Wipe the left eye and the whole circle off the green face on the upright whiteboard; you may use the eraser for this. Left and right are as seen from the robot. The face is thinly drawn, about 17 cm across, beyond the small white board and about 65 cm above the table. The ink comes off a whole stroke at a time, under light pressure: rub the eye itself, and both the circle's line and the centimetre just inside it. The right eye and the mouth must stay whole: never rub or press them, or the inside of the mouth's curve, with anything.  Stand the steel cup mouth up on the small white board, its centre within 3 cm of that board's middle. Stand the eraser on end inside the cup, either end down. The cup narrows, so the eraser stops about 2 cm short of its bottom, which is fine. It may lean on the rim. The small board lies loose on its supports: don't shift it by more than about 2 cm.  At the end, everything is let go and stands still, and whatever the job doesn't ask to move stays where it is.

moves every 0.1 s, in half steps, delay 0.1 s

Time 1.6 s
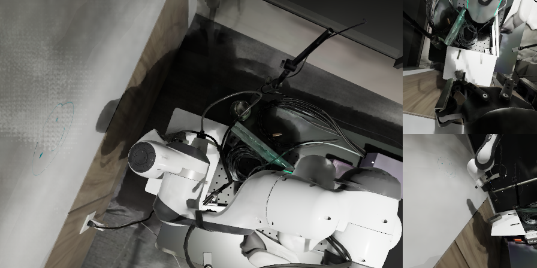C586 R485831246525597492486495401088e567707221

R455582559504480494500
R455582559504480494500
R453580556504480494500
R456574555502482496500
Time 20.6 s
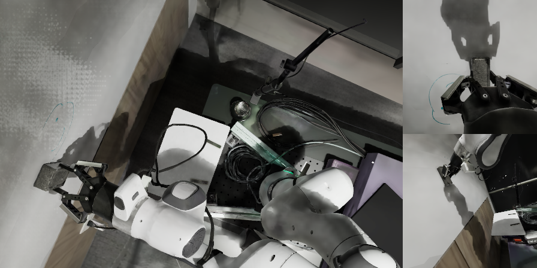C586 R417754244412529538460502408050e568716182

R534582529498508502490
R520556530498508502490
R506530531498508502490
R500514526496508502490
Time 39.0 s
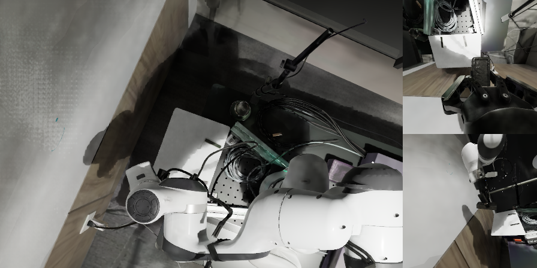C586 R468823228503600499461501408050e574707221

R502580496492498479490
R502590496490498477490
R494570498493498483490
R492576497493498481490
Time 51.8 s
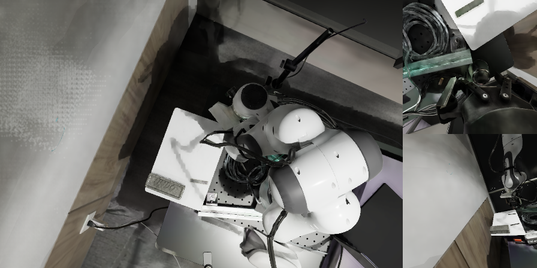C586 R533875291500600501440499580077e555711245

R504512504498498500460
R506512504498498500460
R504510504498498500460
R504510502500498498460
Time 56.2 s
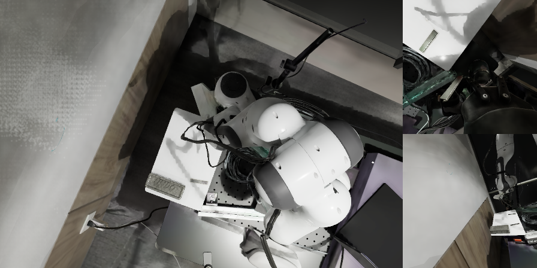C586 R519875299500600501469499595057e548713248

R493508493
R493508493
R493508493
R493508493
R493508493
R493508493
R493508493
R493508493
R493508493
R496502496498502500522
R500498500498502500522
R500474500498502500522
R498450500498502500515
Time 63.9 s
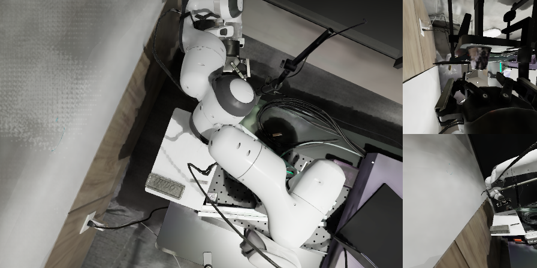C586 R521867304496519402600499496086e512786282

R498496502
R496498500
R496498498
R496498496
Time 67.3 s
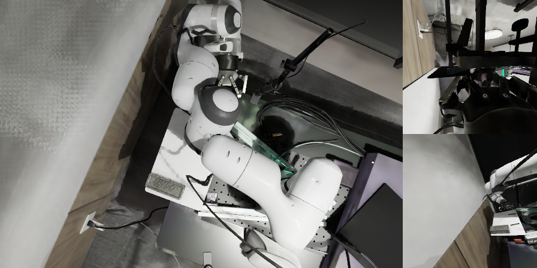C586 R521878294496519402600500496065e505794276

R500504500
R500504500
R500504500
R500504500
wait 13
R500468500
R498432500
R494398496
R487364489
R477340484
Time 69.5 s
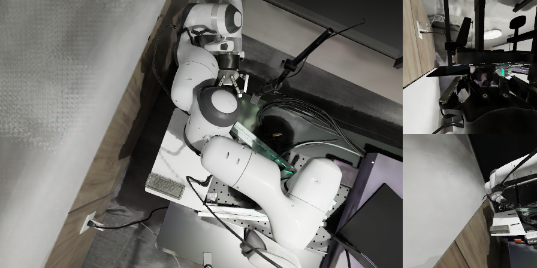C586 R521873294496520402600498496065e504791274

R472330478e460418445
R476364480500494548490e475418462
R483404481501484592490
R493438483500476624490
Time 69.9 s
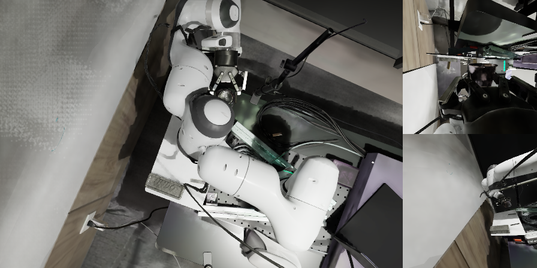C586 R518857293497521402599516500065e500783270

R499456488501474641490
R499460492500474648490
R496458496502474653490
R494452500502474653490
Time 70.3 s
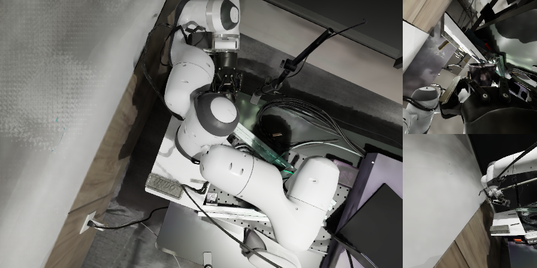C586 R518858292497520402564576514065e502776271

R494450502504474655490
R494448502504472655490
R496450500504472653490
R498452500506472653490
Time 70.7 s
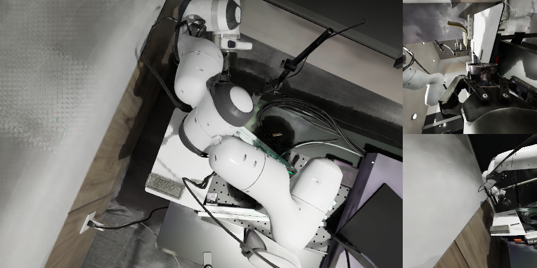C586 R518857292496519402490598520065e508768276

R500454498506472653490
R502454498506472653490
R504454498506472651490
R506456498506470651490
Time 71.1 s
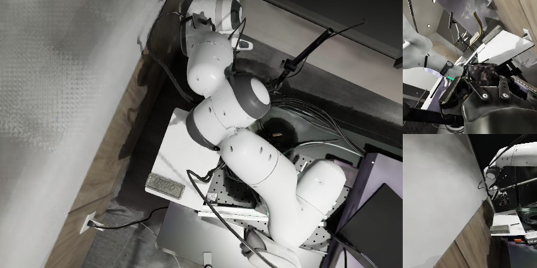C586 R517857292495519402422561516065e515762280

R508456497506470651490
R496458478504478607490
R483462457499488560490
R469464433496492528490
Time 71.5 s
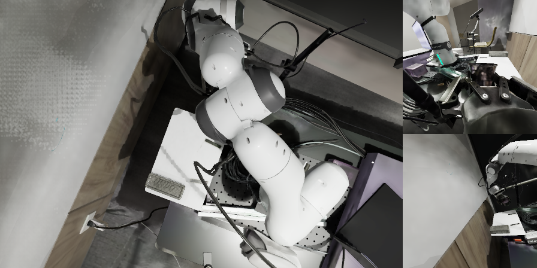C586 R515856291494518402400505507065e521757282

R460468419495494512490e499440464
R462470423496496506490e497444464
R458468420
R456468420498500500490
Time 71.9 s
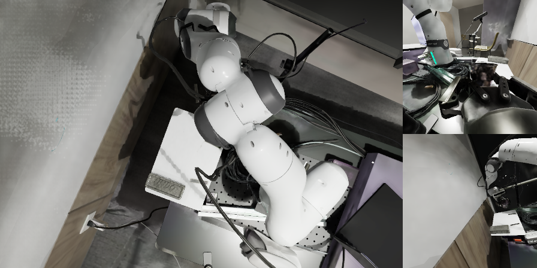C586 R509857280496515401400499504065e519754279

R454466420496502498490
R452466418
R451468416496502498490
R452470418496502498490
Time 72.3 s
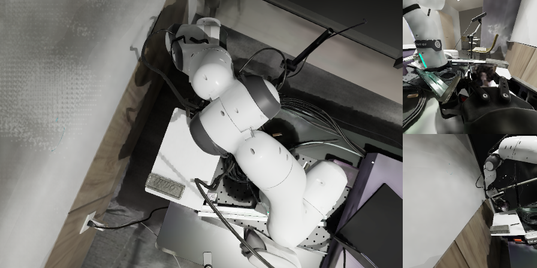C586 R501857268496513401400498504065e516751274

R454472418
R454474416496502496490
R460474425
R467478431496500496490
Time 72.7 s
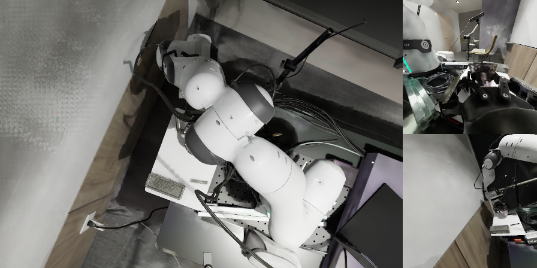C586 R493858256496510401400498504065e513749270

R475482442
R480484452
R485482465
R490484473
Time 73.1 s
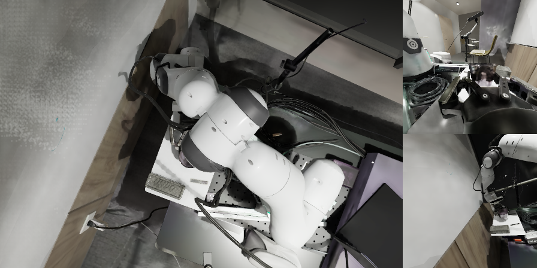C586 R489860248496509400400499504065e511749267

R496486480
R497486484
R497488486
R497488486
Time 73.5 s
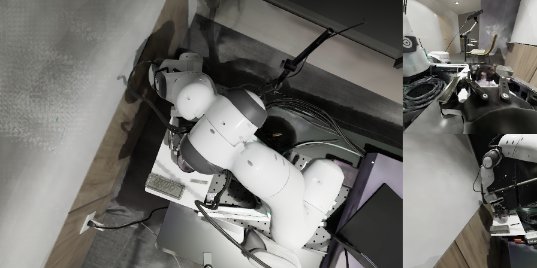C586 R488862245496509401400499504065e510749266

R499492488
R501494490
R500494494
R502494496
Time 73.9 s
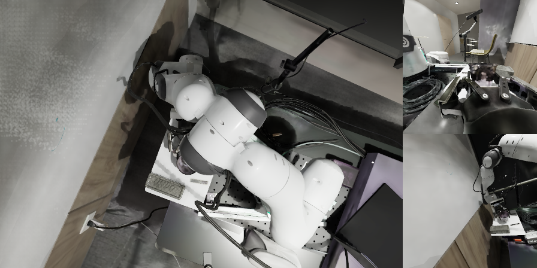C586 R488862244495509401400499505065e510749266

R502494496
R502494498
R502494498
R502494498
R502494498
R502494498
R502494500
R504494500
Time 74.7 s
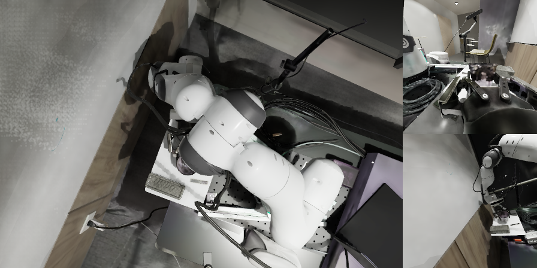C586 R488862243496509400400500504065e510749266

R504494500
R504494502
R502494502
R500494502
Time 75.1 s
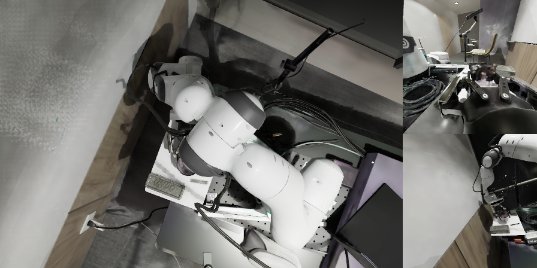C586 R488862243496509401400500504065e509749265

R500494502
R498494502
R498494502
R498496500
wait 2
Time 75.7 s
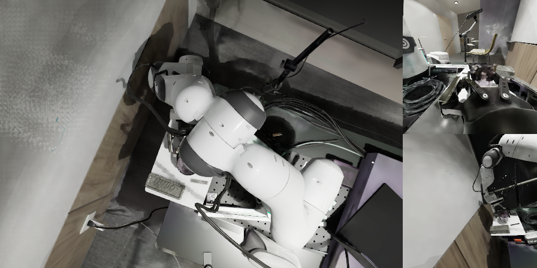C586 R488862243496510401400500504065e509748265

hold
hold
R500500500498500500523
R500500500498500500523
R500500500498500500523
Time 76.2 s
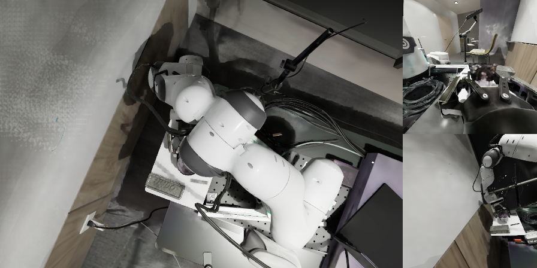C586 R488862243496510401400500504072e510748265

R500500500498500500516
R500500500498500500506
hold
hold
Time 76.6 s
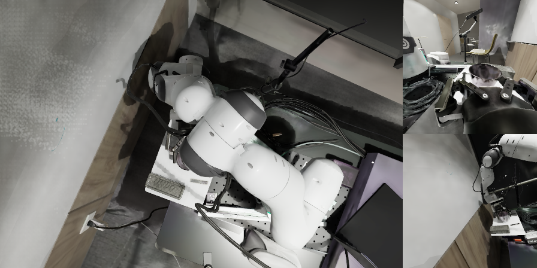C586 R488862243496509401400500504088e510748265

hold
hold
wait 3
R501490512
R502478524
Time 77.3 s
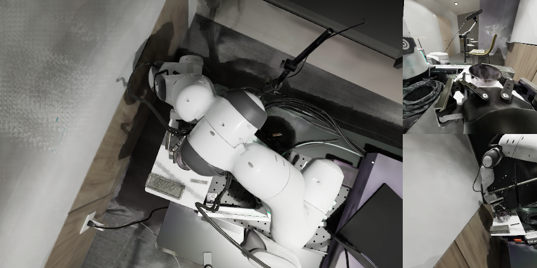C586 R488861243495509400400500505088e510748266

R503462538502498502500
R502450550506496502500
R502438550513492507500
R503430542519488510500
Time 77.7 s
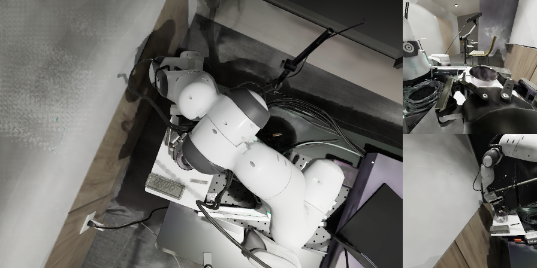C586 R488857248495509400400499505088e512746266

R502428526527480516500
R503426512535476519500
R502430500540472523500
R505436490544472526500
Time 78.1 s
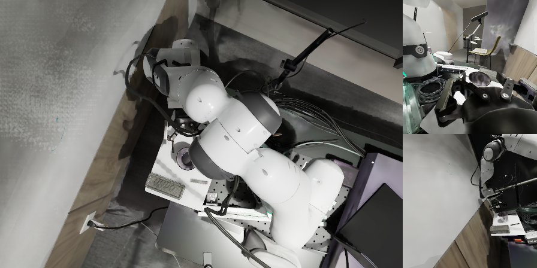C586 R488845253505522403401491493088e518734260

R506448480546472528500
R506456476546472530500
R504472472546472532500
R501482468546472532500
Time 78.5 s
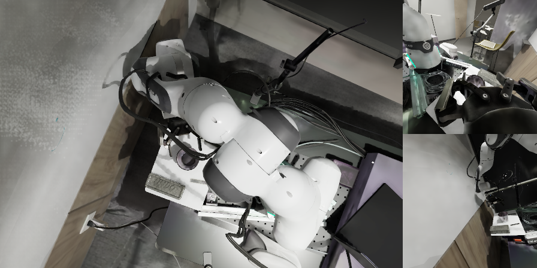C586 R486839251514543411404483477088e526723249

R499494466544472532500
R495500461544470532500
R493504461544470532500
R491506461544470532500
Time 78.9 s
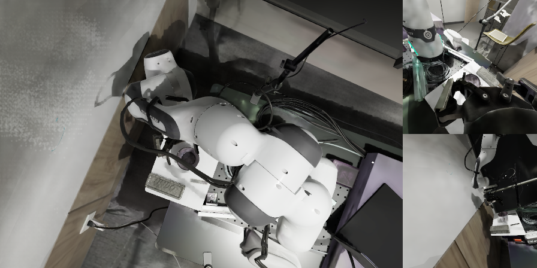C586 R484839246519562424411478460088e535715240

R491504461542470531500
R491504461542470531500
R489502463542470531500
R489502463542470531500
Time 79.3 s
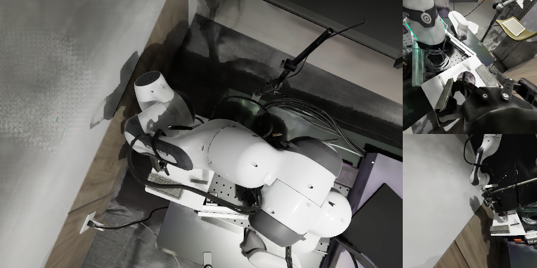C586 R482840242520576438420476445088e544710234

R487502465542472531500
R487500465542472531500
R487500465542472531500
R487500465542472531500
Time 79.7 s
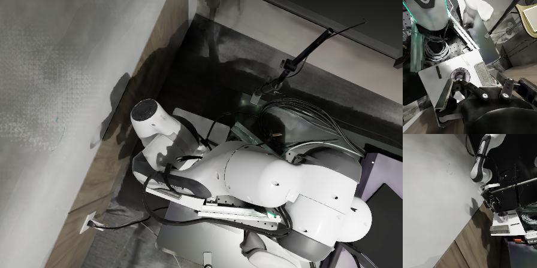C586 R479841237517589457432479430088e554708229

R485500465542472531500
R485500465542472531500
R485514463540472529500
R485528463538472529500
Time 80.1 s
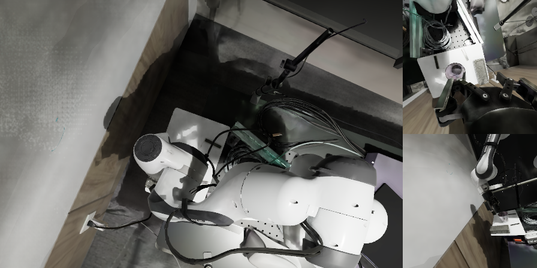C586 R477842233509597478444487418088e561706224

R487546465534474527500
R488556471528478522500
R492554475521480518500
R491546483515484513500
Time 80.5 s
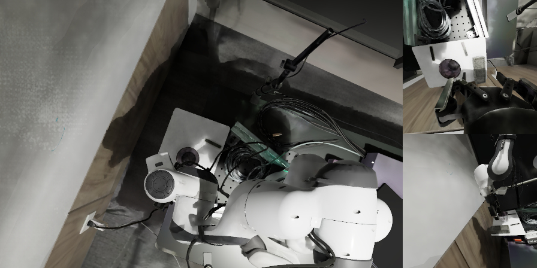C586 R475850228500600495455495411088e562706222

R489540487511488511500
R487536489509490509500
R487532489507490507500
R489528489506492506500
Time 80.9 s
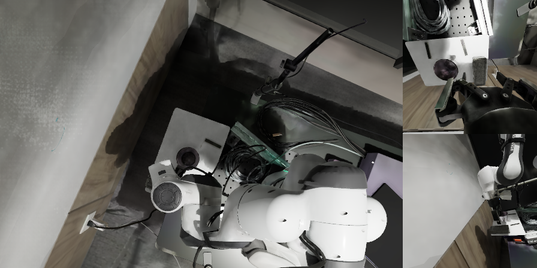C586 R475854227497600499458498409088e558707222

R489526491506492506500
R489524493506492506500
R491524493506492506500
R492520495504494504500
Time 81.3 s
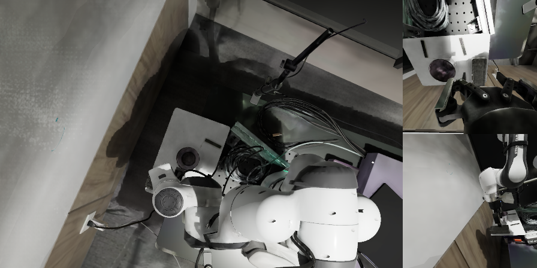C586 R474857226495600502460500409088e555707222

R492514495502494504500
R492508497502496504500
R492506497502496504500
R492504499502496504500
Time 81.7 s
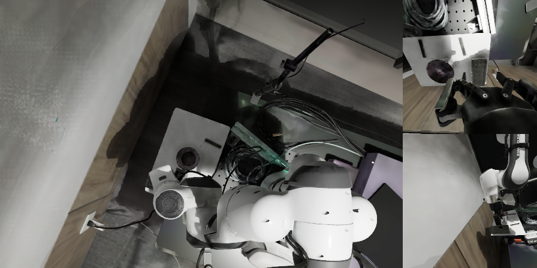C586 R474859226495600502460500408088e553707222

R492504497502496504500
R494504498
R498502498
hold
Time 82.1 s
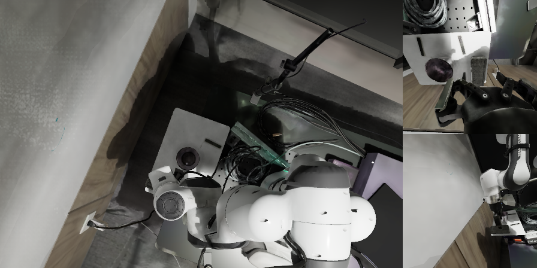C586 R473859225494600503461500408088e552707222

hold
hold
hold
R498516504500500500488
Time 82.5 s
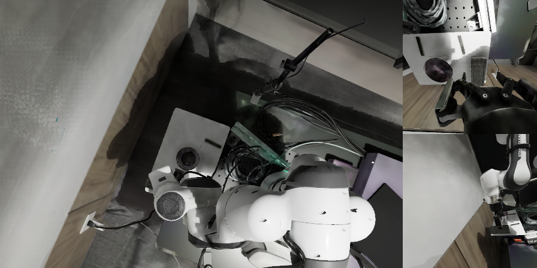C586 R473859225493600503461500408088e551708222

R496530504500500500488
R496540504500500500491
R494542504
R494538504
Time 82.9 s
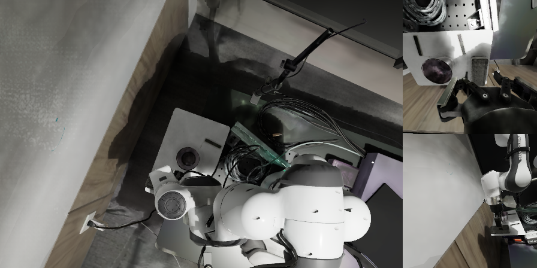C586 R473864226493600503462500408076e547709223

R492532503
R488526505498502498500
R485522507
R483522509
